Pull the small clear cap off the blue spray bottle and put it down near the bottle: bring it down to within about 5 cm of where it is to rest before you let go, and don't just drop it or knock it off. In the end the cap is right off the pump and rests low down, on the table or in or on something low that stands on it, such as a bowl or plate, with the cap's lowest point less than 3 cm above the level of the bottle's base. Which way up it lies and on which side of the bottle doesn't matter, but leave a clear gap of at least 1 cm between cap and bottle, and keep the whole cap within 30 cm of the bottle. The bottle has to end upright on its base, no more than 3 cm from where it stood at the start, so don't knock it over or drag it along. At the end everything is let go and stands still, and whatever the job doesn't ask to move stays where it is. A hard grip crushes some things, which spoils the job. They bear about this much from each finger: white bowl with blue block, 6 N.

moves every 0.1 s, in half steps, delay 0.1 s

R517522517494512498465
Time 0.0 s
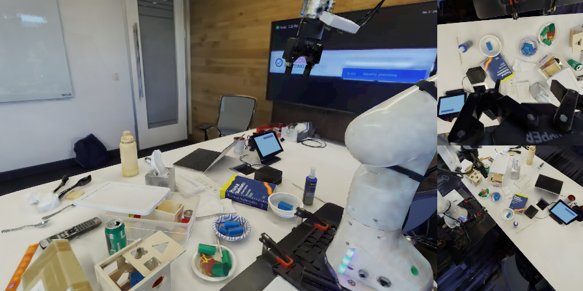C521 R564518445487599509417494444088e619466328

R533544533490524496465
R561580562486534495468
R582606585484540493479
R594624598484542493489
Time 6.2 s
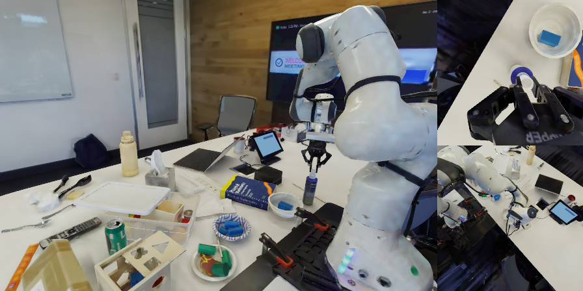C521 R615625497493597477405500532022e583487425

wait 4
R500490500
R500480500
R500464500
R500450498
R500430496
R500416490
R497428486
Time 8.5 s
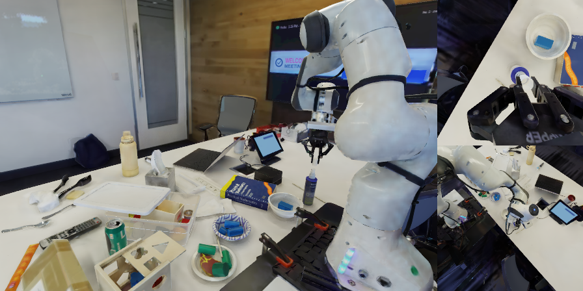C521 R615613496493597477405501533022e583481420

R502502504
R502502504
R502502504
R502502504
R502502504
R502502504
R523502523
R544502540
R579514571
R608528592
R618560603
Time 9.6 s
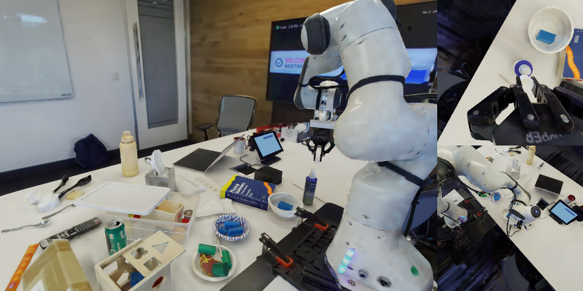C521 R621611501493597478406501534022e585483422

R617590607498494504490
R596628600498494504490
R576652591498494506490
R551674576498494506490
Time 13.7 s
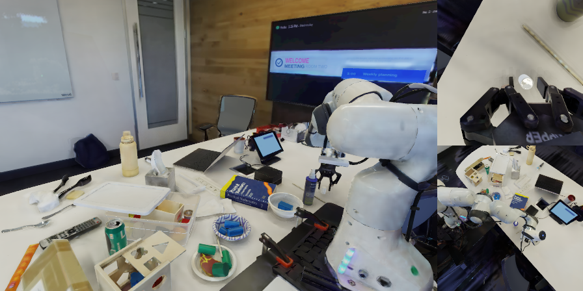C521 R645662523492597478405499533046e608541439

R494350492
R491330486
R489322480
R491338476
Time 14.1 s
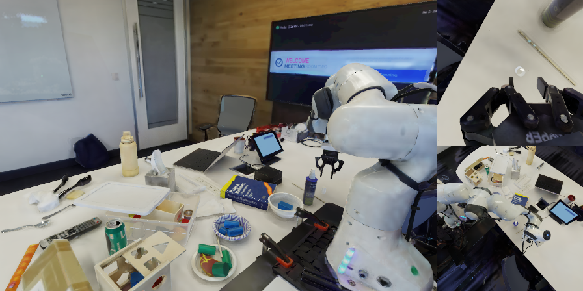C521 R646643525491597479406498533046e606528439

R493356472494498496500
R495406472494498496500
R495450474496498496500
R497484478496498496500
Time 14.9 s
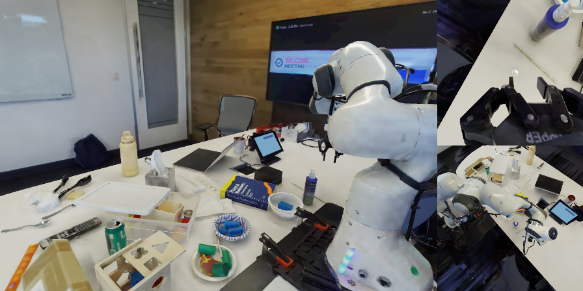C521 R644623522490597477406498533046e603511436

R502492502
R502494502
hold
hold
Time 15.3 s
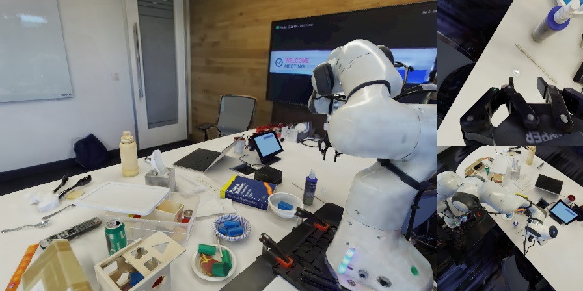C521 R644621522492597477405500532046e602510436

hold
hold
hold
hold
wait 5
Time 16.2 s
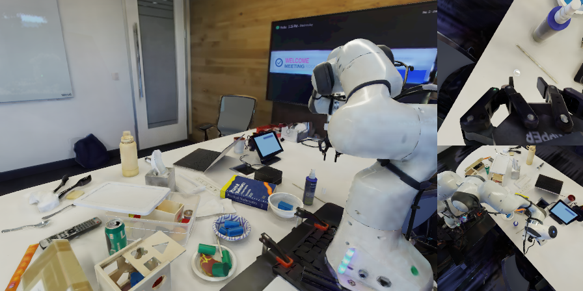C521 R645621522492597477405500532046e602510436

hold
hold
hold
hold
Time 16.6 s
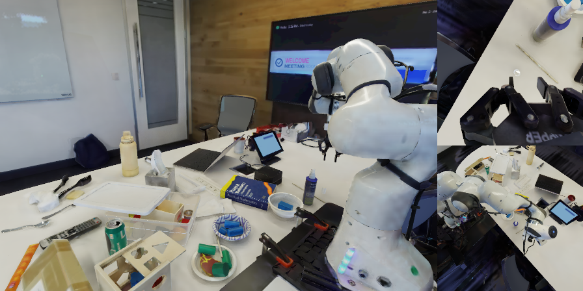C521 R645621522492597477405500533046e602510436

hold
hold
hold
hold
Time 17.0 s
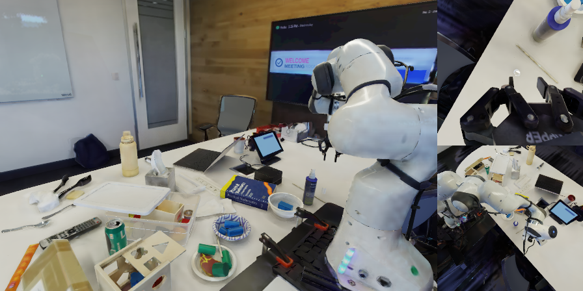C521 R645621522492597477405500533046e602510436

hold
hold
hold
hold
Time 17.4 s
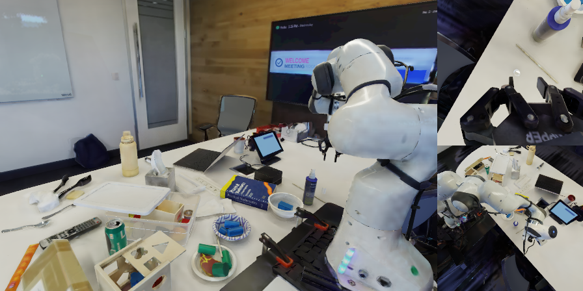C521 R645621522492597477405500533046e602510436

done
